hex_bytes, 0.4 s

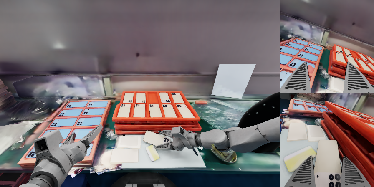R 115 641 446, -70 58 41, 36 -21 91, 93. L -239 415 335, -1 36 93, 95 -30 12, 119. Base. Camera 676, 0 54 84, 100 0 0

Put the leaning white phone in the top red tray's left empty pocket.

8098088027F78078007C7800800800800800800021800800800
